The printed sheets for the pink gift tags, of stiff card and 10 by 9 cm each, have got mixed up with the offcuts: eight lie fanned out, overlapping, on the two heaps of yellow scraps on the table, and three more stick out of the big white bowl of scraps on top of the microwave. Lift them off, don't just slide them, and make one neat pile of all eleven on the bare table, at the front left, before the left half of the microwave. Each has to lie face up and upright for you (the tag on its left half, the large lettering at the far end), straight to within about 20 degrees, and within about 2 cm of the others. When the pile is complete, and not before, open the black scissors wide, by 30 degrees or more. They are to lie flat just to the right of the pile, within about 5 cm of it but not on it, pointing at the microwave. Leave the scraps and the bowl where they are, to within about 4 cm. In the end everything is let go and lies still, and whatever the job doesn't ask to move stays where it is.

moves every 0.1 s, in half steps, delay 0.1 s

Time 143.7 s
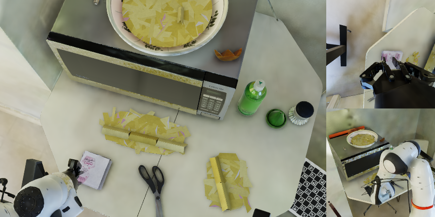C570 R428794299507594533519466592034e416639233

R497500479
R492452475
R494422476
R496442486
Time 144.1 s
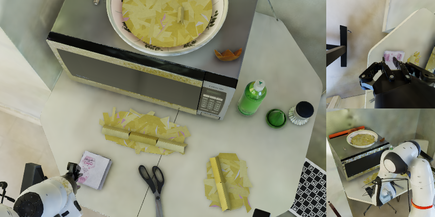C570 R428792296507594534519466592037e417638232

R498482493
R504514501
R505506504
R500496503
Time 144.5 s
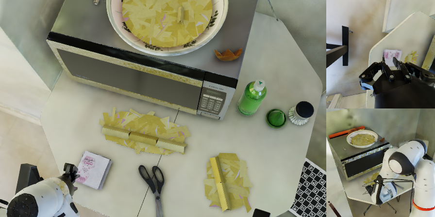C570 R427787295507594533519466592037e416633225

hold
hold
hold
hold
